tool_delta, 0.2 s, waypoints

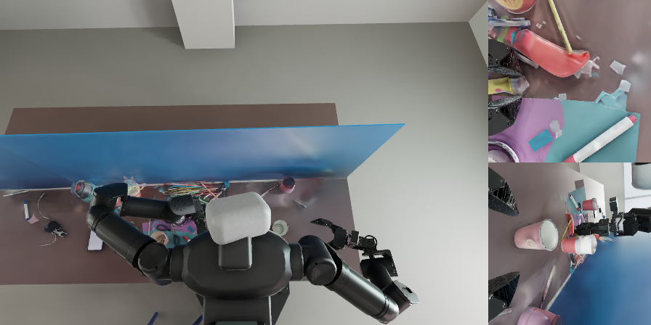R 281 1271 158, -91 31 28, 30 0 95, 77. L -214 1364 234, 0 100 0, -95 0 -30, 28. Camera 1380, -1 93 36, 100 1 0

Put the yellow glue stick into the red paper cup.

R500500500500500500501 L500500500500500500493
